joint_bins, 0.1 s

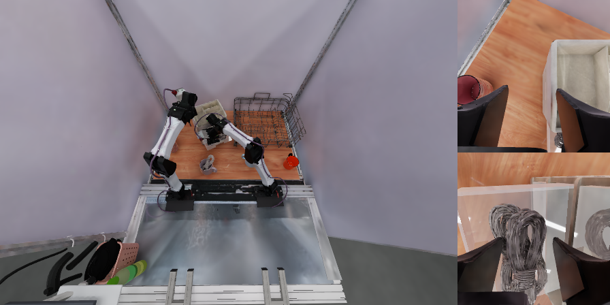R joints 43 135 130 -57 -20 -72, 391 96 121, 8 55 -83, 86 39 34, 62. L joints -21 101 115 -53 -39 -27, 445 233 327, 78 37 -51, 42 -91 0, 60. Camera -164 3 936, 47 -4 -88, -4 -100 2

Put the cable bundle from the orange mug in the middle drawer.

128 126 140 115 128 130 182 128 128 128 128 128 128 176
